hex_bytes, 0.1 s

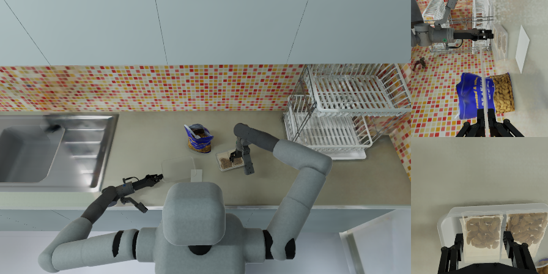R 154 1132 581, -3 100 6, -96 -1 -28, 54. L -228 1088 464, 93 1 38, -1 100 0, 5. Camera 1184, -1 84 54, 100 1 0

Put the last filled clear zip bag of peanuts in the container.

7B487874C8097B58024728708048E67E07E57FAFFF
